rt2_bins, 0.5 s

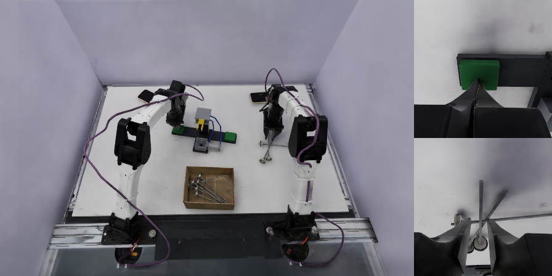R 405 -280 38, -1 -1 -100, -14 -99 1, 25. L 467 145 42, 30 -6 -95, -18 -98 0, 0. Camera -158 15 926, 53 -1 -85, -2 -100 0

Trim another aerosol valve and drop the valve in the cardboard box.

0 128 127 128 128 128 128 192 128 128 128 128 128 128 255
